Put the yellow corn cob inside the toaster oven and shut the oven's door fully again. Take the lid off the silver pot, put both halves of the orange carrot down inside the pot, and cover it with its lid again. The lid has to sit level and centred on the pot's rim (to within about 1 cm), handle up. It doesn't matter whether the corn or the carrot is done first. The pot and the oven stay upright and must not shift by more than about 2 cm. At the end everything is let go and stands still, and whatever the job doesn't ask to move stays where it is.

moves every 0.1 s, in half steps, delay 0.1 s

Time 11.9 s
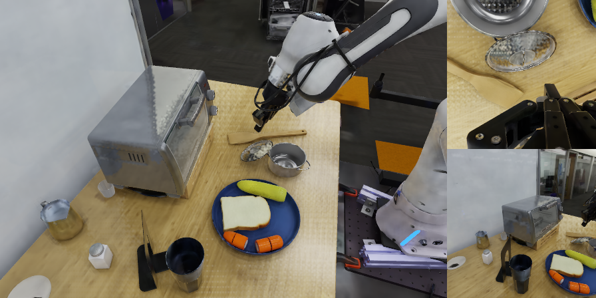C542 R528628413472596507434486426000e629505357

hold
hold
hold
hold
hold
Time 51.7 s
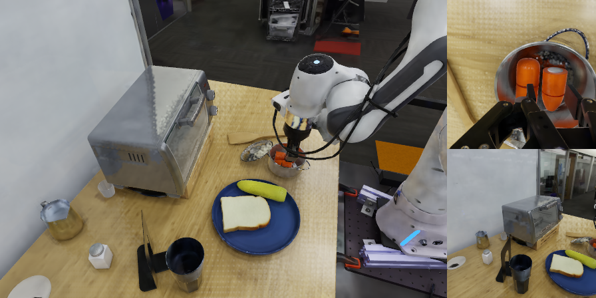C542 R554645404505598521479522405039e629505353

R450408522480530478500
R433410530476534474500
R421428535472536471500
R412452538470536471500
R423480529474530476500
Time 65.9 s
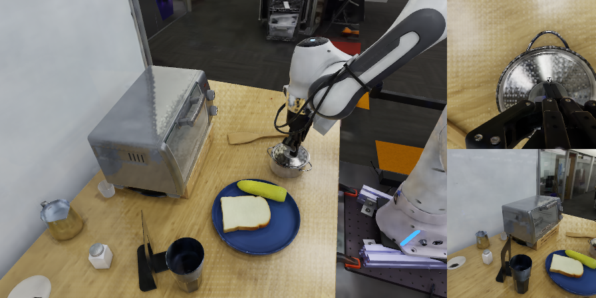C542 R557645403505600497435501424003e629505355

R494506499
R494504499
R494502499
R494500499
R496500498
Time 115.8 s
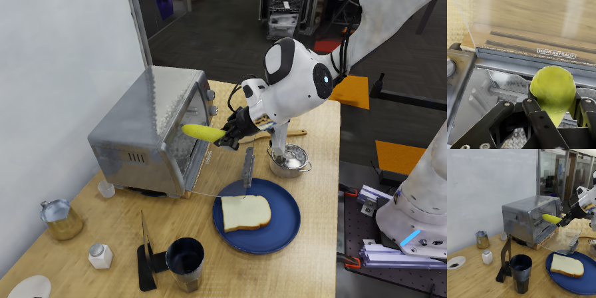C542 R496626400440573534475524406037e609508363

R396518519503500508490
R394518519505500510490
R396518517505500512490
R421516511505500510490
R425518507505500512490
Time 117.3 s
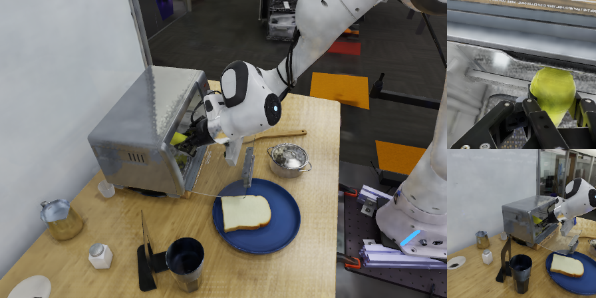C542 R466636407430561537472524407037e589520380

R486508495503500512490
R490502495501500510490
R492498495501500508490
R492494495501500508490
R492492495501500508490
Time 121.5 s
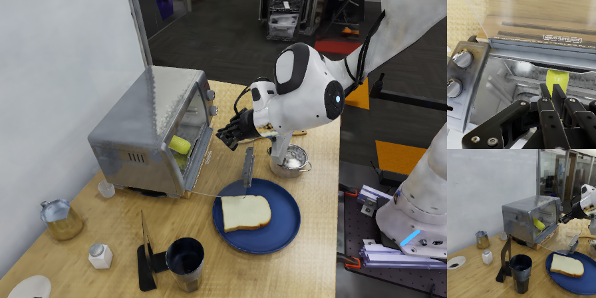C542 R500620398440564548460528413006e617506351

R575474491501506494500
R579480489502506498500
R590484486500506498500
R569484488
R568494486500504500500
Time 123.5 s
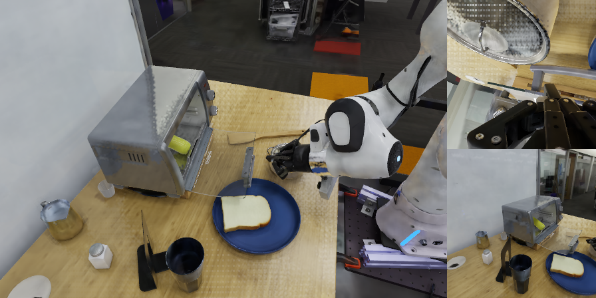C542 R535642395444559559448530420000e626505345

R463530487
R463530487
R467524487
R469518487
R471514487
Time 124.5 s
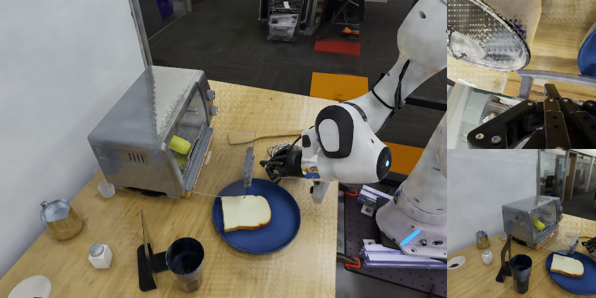C542 R531646394443560557449529419000e618506351

hold
R504500504
R504496504
R504496504
R502496502
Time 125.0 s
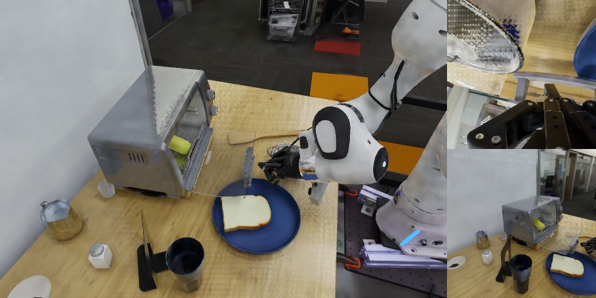C542 R530647393443560556449529419000e616506352

R502496500
R502496500
R502496500
R502496500
R502496500
R502496500
R502496500
R502496500
hold
R504500500
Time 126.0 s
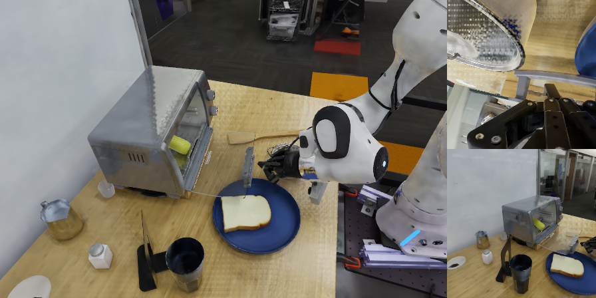C542 R529646394443560557449529419000e617506352

R504502498
R504502498
hold
hold
hold
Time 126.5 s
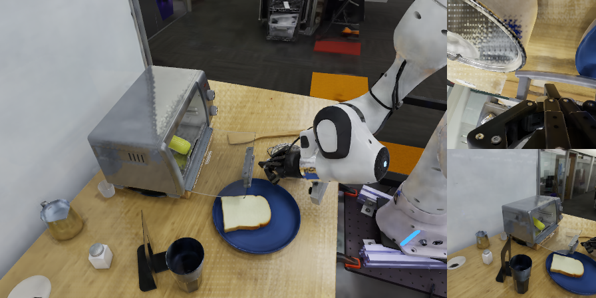C542 R530646394443560557449529419000e617506352

hold
R490502501
R480504504
R473506506
R473506506
R473512506
R473518506
R473520508
R471522509
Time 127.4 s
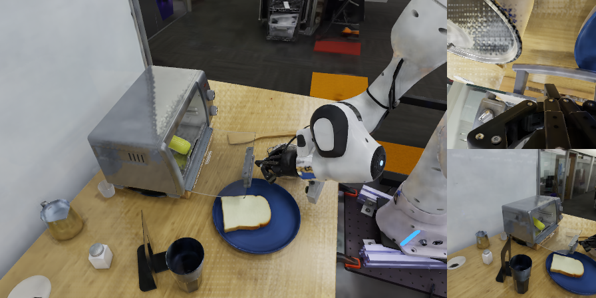C542 R527646394442559556450529418000e616506352

R473520510
R479520510
R485518511
R487516511
R489514509
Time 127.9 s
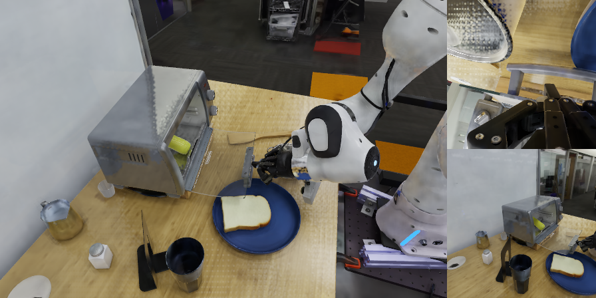C542 R525647394442560556450528418000e613506354

R489512509
R491512509
R495510508
R497506506
R500502504
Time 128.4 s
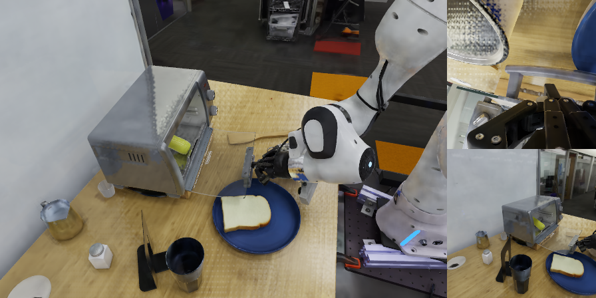C542 R523648395443560556449529419000e611507356

hold
R502496500
R502496498
R502496498
R502496498
R502496498
R502496498
R502496498
R502496498
R502496498
R502496498
R502496498
R502498498
R502500496
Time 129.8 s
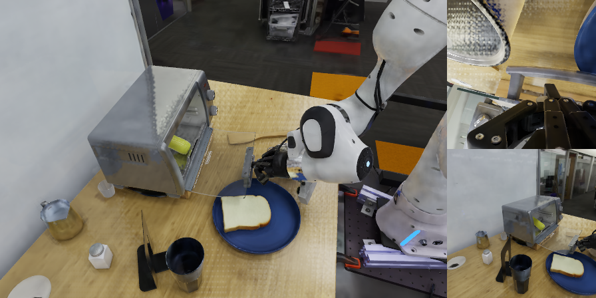C542 R523648395444560557449529419000e610507356

R502500496
hold
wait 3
R488494503
R476488504
R472474504500498498500
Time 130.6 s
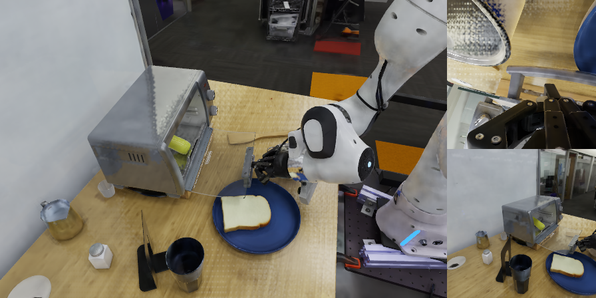C542 R523648395444560557449529419000e611507356

R472462504499498494500
R467434505499498492500
R461410507497498488500
R453390510497496484500
R445378511498494482500
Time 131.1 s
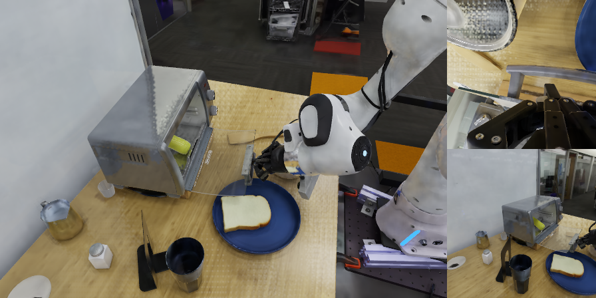C542 R523644395450566556450532419000e615506353

R438382515498494480500
R438394517498494480500
R440408517496494476500
R440420517494492473500
R434426516491492465500
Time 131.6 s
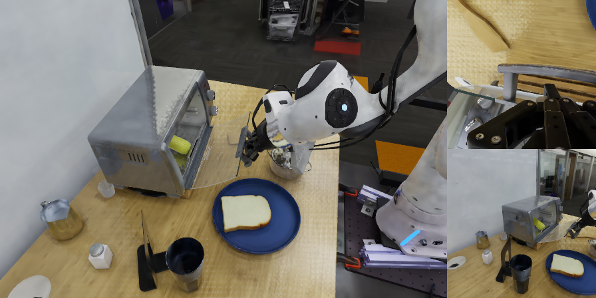C542 R516627396462575554456537418000e625505346

R428430518492494457500
R420436519490496449500
R412446518489496445500
R404464520485496444500
R398478521485496444500
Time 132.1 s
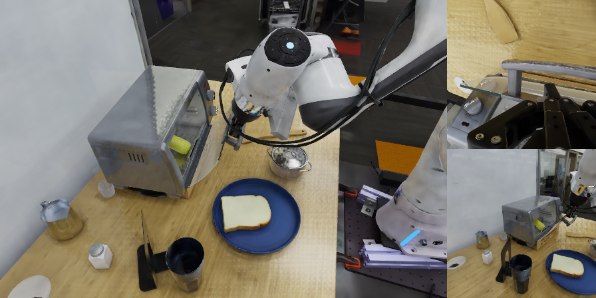C542 R507612398483585550468543416000e623505349

R393490525486498455500
R389496526487500463500
R391504526491500471500
R402510523492500477500
R420514521494502481500
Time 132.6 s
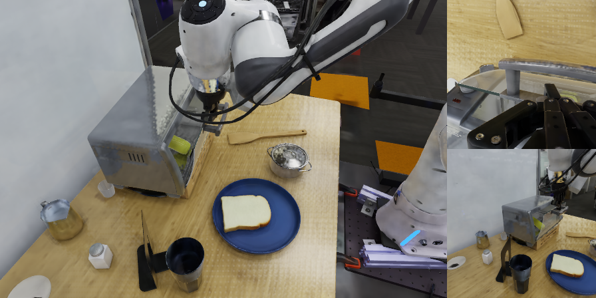C542 R493605401503589545479545413000e606508358

R432514518495502488500
R442512515497502492500
R451510514499502494500
R459508512501502494500
R469510511501502494500
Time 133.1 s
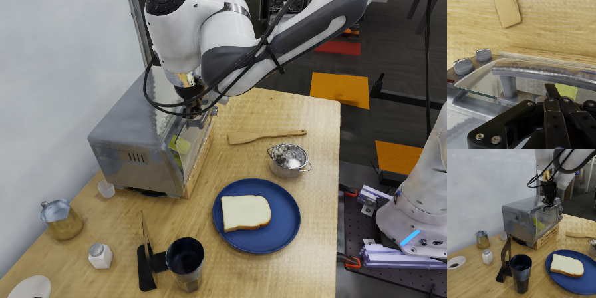C542 R484605402506590543481543412000e595513363

R473510514501502494500
R473510516503502494500
R473510516503502494500
R471510515503502494500
R476512516503502494500
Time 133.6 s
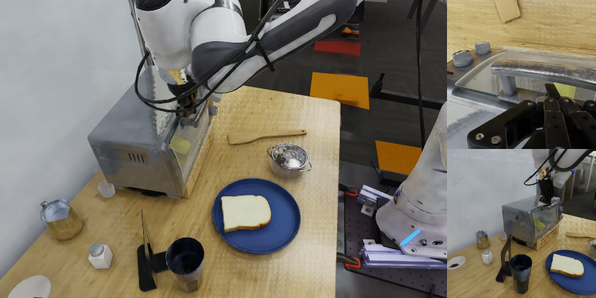C542 R480603402506591542481542411000e593514364

R482514517503502494500
R487516515503502494500
R491516515503502494500
R491516515503502492500
R493516515503502492500
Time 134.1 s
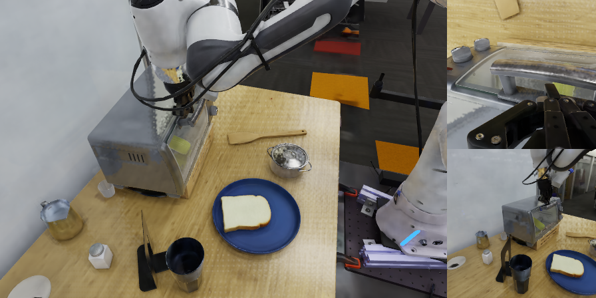C542 R479603403506591541481542411000e591515365

R493514513505500494500
R491510511
R491506509
R489504507
R489504507
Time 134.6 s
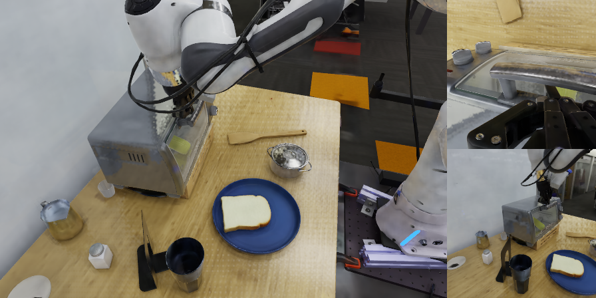C542 R479605403510590542482543412000e589516366

R489504507
R489504507
R493488507
R495474508
R497450506
R500428504
R514408499
R531398495
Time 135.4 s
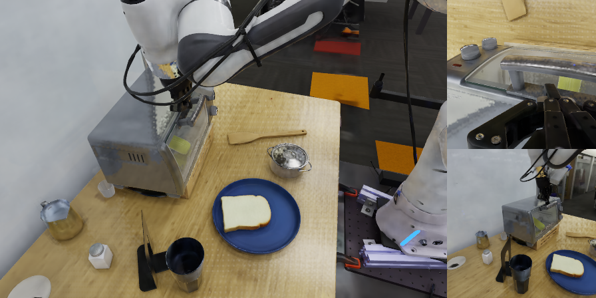C542 R477599405509590543482544412000e589516365

R562402483498502500540
R585410475496502500540
R591426474496502500540
R592444478498500500540
R575470487498500500540
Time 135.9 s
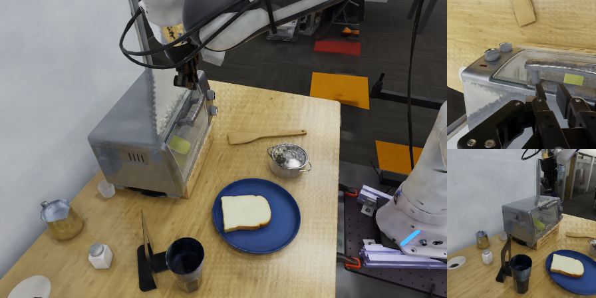C542 R484582403509590544482544412024e596512362

R557490491498500498540
R543504496498502498540
R532508497496502498540
R528508498496502500533
R526506498496502500525
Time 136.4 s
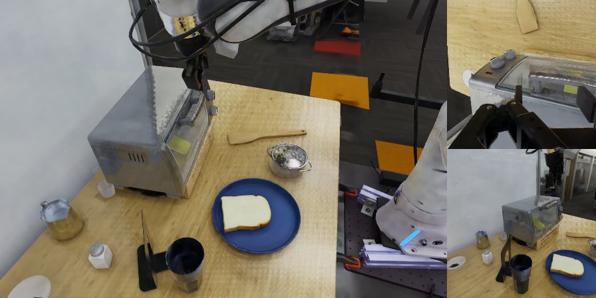C542 R489579402509589544482545412067e602509359

R522502498498502500516
R516498497500500502508
R508498495
R500500496
R494502497
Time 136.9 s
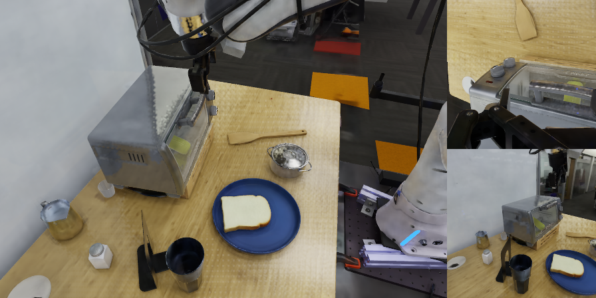C542 R493579402510590543482544412088e605509358

R492502501
R492502501
R494502501
R494502501
R496502500
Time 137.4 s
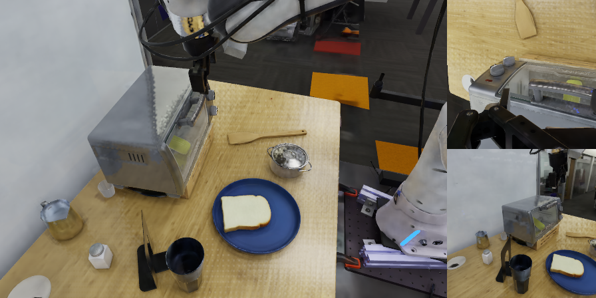C542 R492579401509590543482544412088e605508358

R496502500
R496502500
R496502500
R496502502
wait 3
R498496502
R498496502
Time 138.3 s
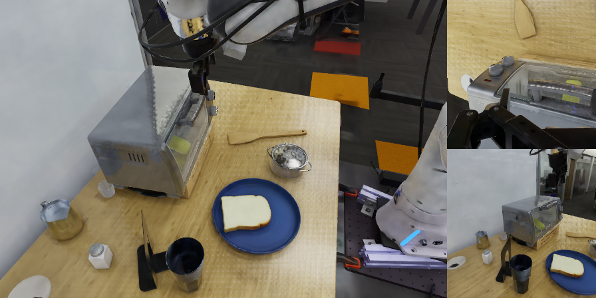C542 R492580401509590543482544412088e605508358

R498496502
hold
hold
hold
hold
hold
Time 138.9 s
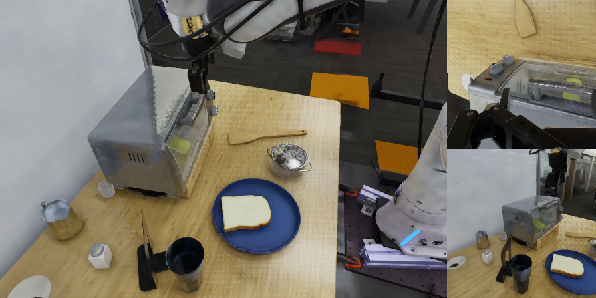C542 R492579401509590543482544412088e605508358

hold
hold
hold
hold
hold
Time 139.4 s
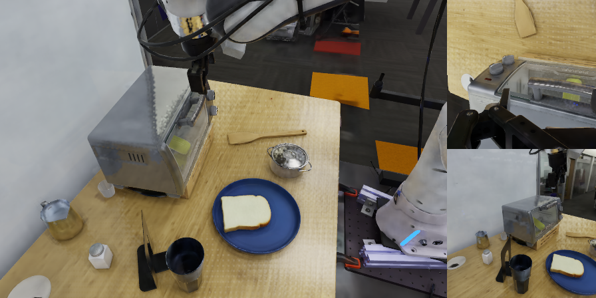C542 R492579401509590543482544412088e605509358

hold
hold
hold
hold
hold
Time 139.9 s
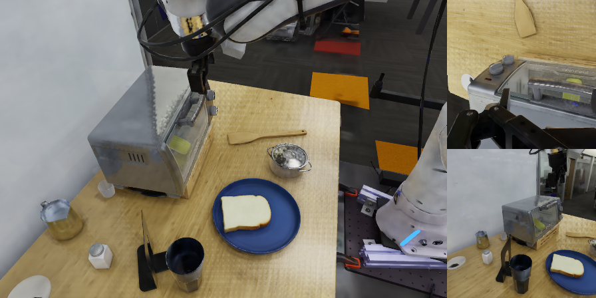C542 R492579401509590543482544412088e605509358

done
